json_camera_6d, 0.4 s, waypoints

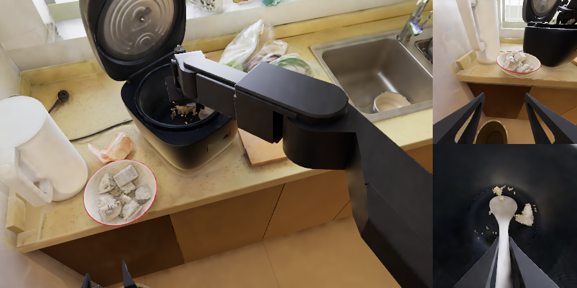R -77 -112 824, -12 32 94, 96 -21 19, 16. L -227 268 643, -33 -62 71, 94 -28 19, 71. Camera 773, 0 -56 -83
{"right": {"position": [-0.077, -0.112, 0.824], "rotation": [-0.255, -0.925, 0.283, 0.960, -0.207, 0.189], "gripper": 0.016}, "left": {"position": [-0.227, 0.268, 0.643], "rotation": [-0.079, -0.732, -0.677, 0.942, -0.278, 0.191], "gripper": 0.071}}

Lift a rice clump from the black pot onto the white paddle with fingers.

{"right": {"position": [-0.076, -0.107, 0.819], "rotation": [-0.292, -0.900, 0.323, 0.949, -0.230, 0.216], "gripper": 0.000}, "left": {"position": [-0.227, 0.268, 0.643], "rotation": [-0.079, -0.732, -0.677, 0.941, -0.279, 0.191], "gripper": 0.070}}
